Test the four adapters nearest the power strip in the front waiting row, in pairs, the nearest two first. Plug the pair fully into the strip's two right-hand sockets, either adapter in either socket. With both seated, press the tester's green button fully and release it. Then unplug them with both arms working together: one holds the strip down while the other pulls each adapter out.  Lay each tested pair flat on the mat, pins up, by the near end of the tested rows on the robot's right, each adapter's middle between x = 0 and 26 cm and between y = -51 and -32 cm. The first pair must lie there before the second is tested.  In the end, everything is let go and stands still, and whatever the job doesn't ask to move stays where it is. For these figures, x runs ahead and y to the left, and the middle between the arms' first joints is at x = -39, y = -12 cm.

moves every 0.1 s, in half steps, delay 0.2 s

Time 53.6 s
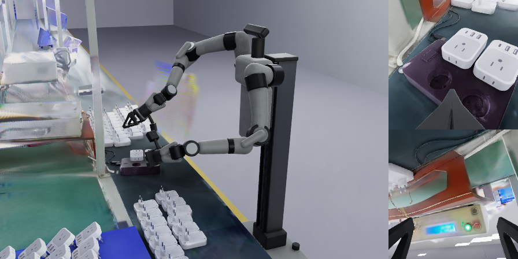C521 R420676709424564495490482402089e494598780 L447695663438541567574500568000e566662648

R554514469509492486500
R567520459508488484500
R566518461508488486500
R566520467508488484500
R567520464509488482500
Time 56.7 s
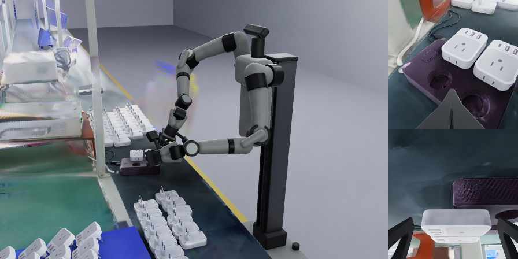C521 R459700690452588494511500401089e492606768 L447695663438541567574500568000e566662648

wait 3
R496502500 L494506504
R489504500501500498500 L488514510
R481506499 L482526519
R480508497501500496500 L479524522
R486504492 L482512514
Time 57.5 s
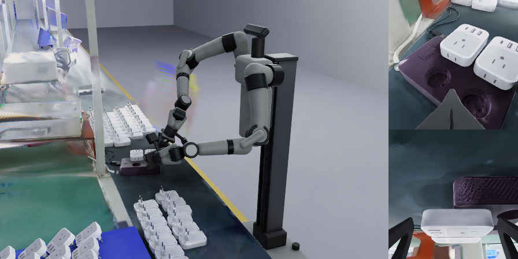C521 R457701690452588495511500401089e492606767 L446699665439542567574499568000e564663650

R482504495 L487506506
R481508499 L493506502
R479506498 L496508500
R484504498 L497508501
R487504501 L497508501
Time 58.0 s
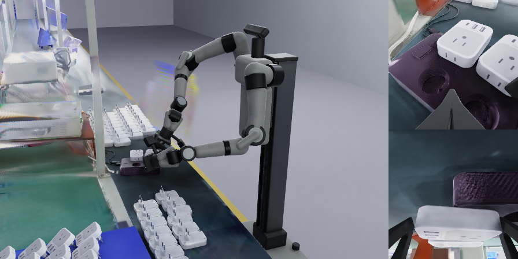C521 R453703689453588495511501401090e492608766 L444703667439541568574499567000e561663652

R487504501 L499506502
R487504501 L500510500
R486502503 L500510500
R487502501 L500512500
R487502501 L501512498
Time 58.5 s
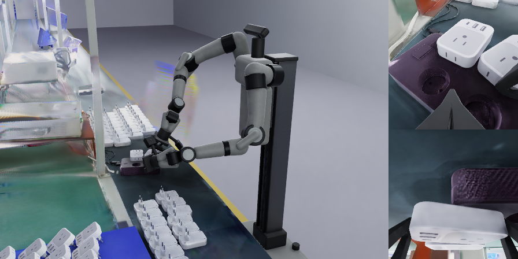C521 R451704689453588495511501401090e491609765 L443703667439541568574500567000e561663652

R490500503500502500460 L503512499
R495500502500500500460 L503512499
R495498502500500500460 L503512499
R495498502500500500460 L503512499
R495498502500500500460 L503512499
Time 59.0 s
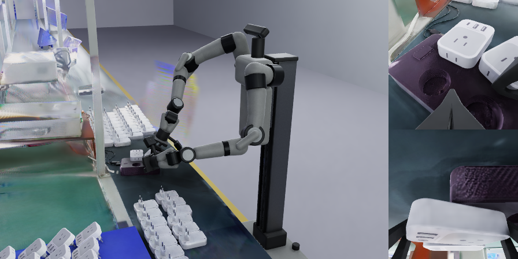C521 R450704688453588495511500401089e491609764 L443703667439540568574501567000e560663653

R495498502 L503512499
R495498502 L503512499
R495500502 L503512499
R495498502 L503512499
R495498502 L503512499
R495500502 L503512499
R495500502 L503512499
R495498502 L503512499
R495498502 L503512499
R495498502 L503512499
R495500502 L503512499
R495500502 L503512499
R495498502501502498514 L503512499
R495498502 L503512499
R494498504 L503512499
R494498504 L503512499
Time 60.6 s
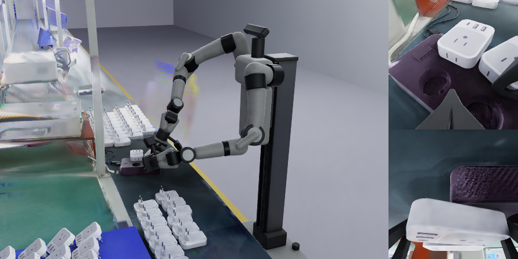C521 R450704688453588495512501401089e491609764 L443703667439540568574501567000e560663653

R495498502 L503512499
R497498501500504500500 L503512499
R499498502499508502500 L503512499
R501500503500516500500 L503512499
R506500502500522500500 L503512499
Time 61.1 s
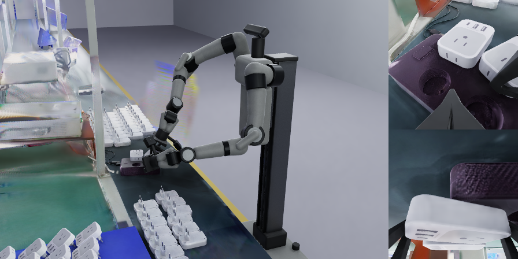C521 R449704688453588495511500401090e491609764 L443703667439540568574501567000e560663653

R506500502500524500500 L503512499
R511502500501524498500 L503512499
R511502500501526498500 L503512499
R511502498501526498500 L503512499
R512502496499518497500 L503512499
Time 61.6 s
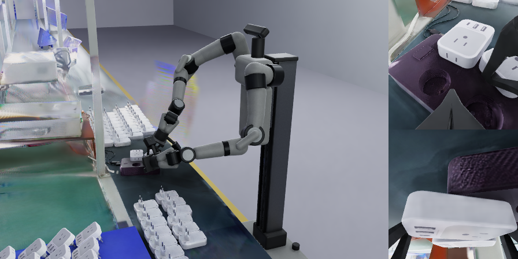C521 R448703689452587505491500400090e491611762 L443703667439540568574501567000e560663653

R510502495498514499500 L503512499
R507500498500508500500 L503512499
R508502495 L503512499
R508502495 L503512499
R508502497 L503512499
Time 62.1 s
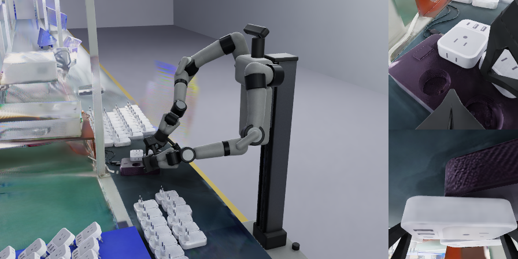C521 R448703690452587511478500403090e492613760 L443703667439540568574501567000e560663653

R508502497 L503512499
R508502497 L503512499
R505500498 L503512499
R504500500 L503512499
L503512499
L503512499
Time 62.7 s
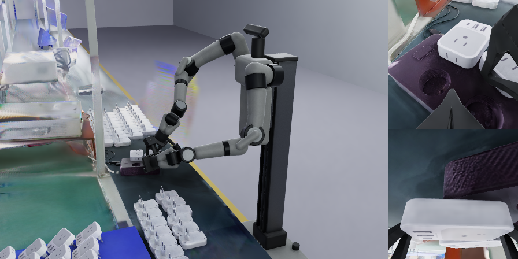C521 R449703689453587511478500403090e492614760 L443703667439540568574501567000e560663653

R503500499501504498500 L503512499
R507498498499508497500 L503512499
R508498495498510499500 L503512499
R506498496498510499500 L503512499
R507498492498504499460 L503512499
R505498493498500499460 L503512499
R503500497500500500460 L503512499
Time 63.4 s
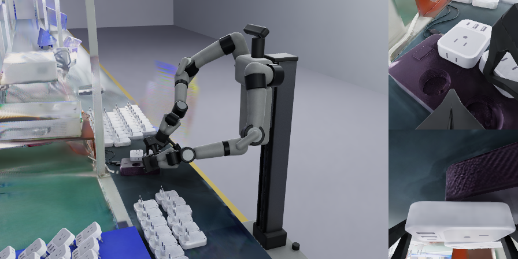C521 R450703690455588514471500404086e492614759 L443703668439540568574501567000e560663653

R503500499500500500460 L503510499
R503500499500500500460 L503510499
L503510499
L503510499
L503510499
L503510499
R501496498500494500490 L503510499
R499494497500490500490 L503510499
R498486495498480499490 L503510499
R497478492498472499490 L503510499
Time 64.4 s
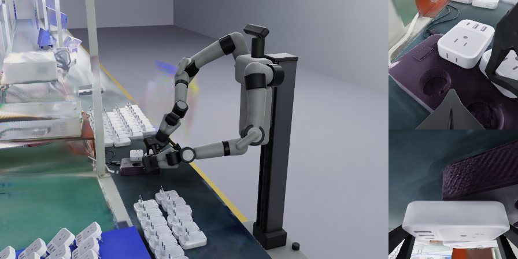C521 R450703689455588514471500404082e492614759 L443703668439540568574501567000e560663653

R496466494500468500490 L503510499
R491460496499466502490 L503510499
R488442498497468501490 L503510499
R489430500497470501490 L504510500
R487430506494480500490 L505508498
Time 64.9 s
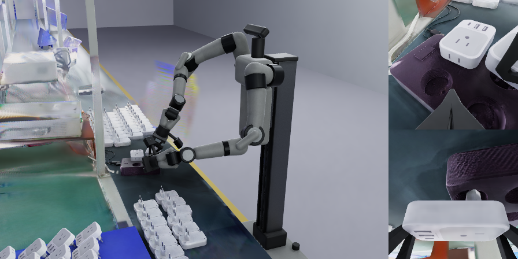C521 R451697688455589503495501400082e491607764 L443703667438540568574501567000e560663653

R488436510488488493490 L508504497
R493452512480496486490 L519486490
R494464515475504482490 L531470480
R497472518473508477490 L537456486511496500540
R500472517471508474490 L537448497519494501540
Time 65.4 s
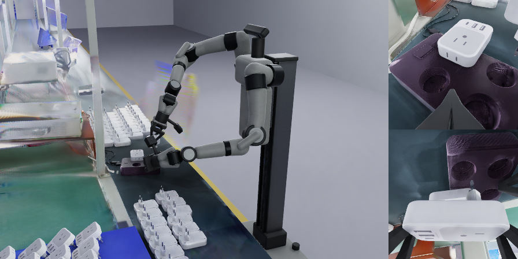C521 R451684689461591488508491401082e493598773 L445702667439541568574501567000e563664652

R502474518469508473490 L537454521529490503540
R502476518469508473490 L534460534535488503540
R502476518469508473490 L533464543536488501540
R502474516469508473490 L529464541534488500529
R504474517469506473490 L527458540536486501512
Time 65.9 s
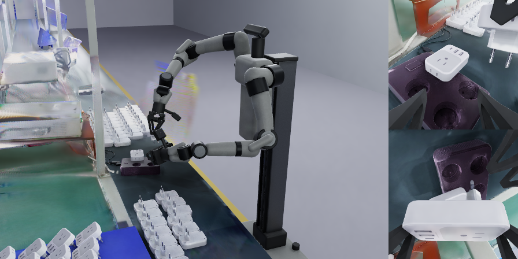C521 R452678692481592467497466406082e495597785 L453691671433524570569486571063e575668653

R502476516471506476490 L529458543540486502500
R499476519471510476490 L530458546540486502500
R497474518469510473490 L530458544540486502500
R497474520469510473490 L531454542539486504500
R495474519469510473490 L531454542539486504500
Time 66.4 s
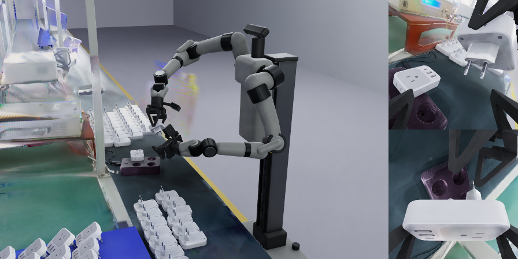C521 R456671694500583444482445418082e497599793 L461681682425502566561464571083e586676663

R497476520471510474490 L531456542540486502500e541516556
R495476519473510477490 L529454543540488502500e541512556
R495474519471510476490 L530454544539488504500
R495472519469510473490 L528450539538486506500
R492484516482508485490 L517466522525490503500
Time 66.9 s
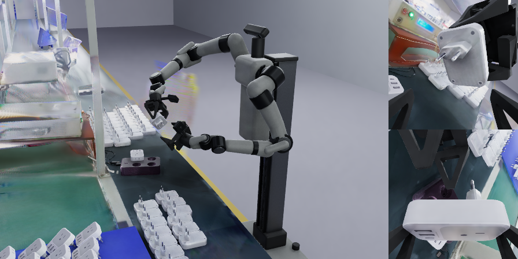C521 R458665697514565425463434435082e498603798 L468672692418481554554442561083e596680678

R492486514483506487490 L515470516520490503500
R496478511480506486490 L516468515522490504500
R492480514480508484490 L519462522524492505500e524496522
R491492514488506491490 L510482506514494503500e517496496
R491482514482508487490 L509480505509496504500
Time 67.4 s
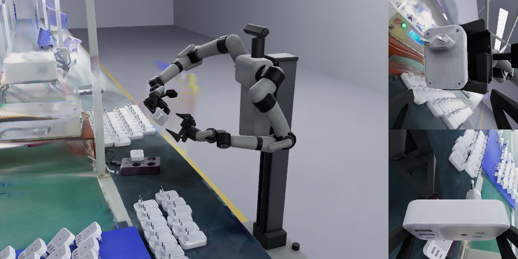C521 R459661699521548415450431448082e499606801 L473665700414468541550430551083e602681690

R494472515474510479490 L509478510512494502500
R493478519476510480490 L508480507509496504500
R491486518484508485490 L503488497e506496479
R491484514486506491490 L501490492e500498466
R491484512488506491490 L499494497
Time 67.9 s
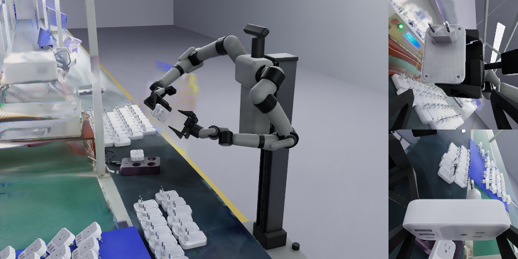C521 R460657701523531408437432462082e500609803 L475662703413464535549426546083e606680692

R489490511491504495490 L500494500
R491492512491504495490 L500494496
R492488510488506491490 L499494497e500496472
R493490508491504495490 L499494497e499496474
R493494508 L500498500
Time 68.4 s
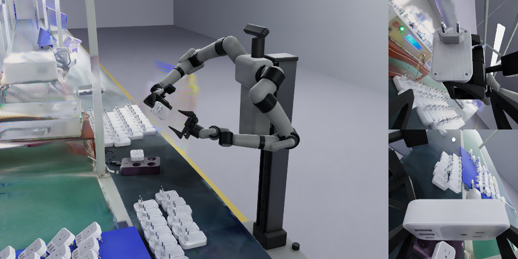C521 R460655702522522405431434469082e501611804 L475662702413464534549426546083e606680688

R491494507
R489494506
R489494506
R491494507
R494496504
R497498503
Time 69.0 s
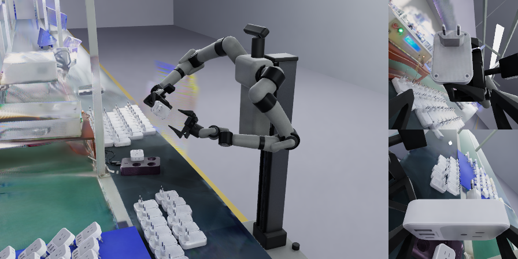C521 R460654703522519404430435471082e501612804 L475661702414463534550427546083e606680686

R497498501
hold
L490494505
L478490507
L461480513501502503500
L449476517
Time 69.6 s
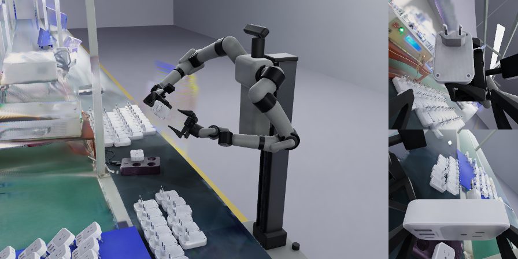C521 R460654703522519404430435471082e501611804 L474661702413464534549426546083e604680685

L452476518
L461480517e455504489
L471488515e466500487
L477490510
L488492504502500501460
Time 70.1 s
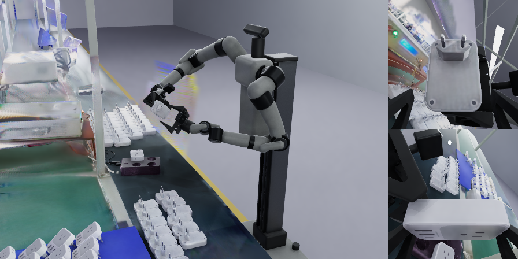C521 R460654703522519404430435471082e501611804 L464657706414463534550426546083e594681685

L495496502502500501460
L497500501500500500460
L499500502500500500460
L500500500500500500460
L498500499500500500460
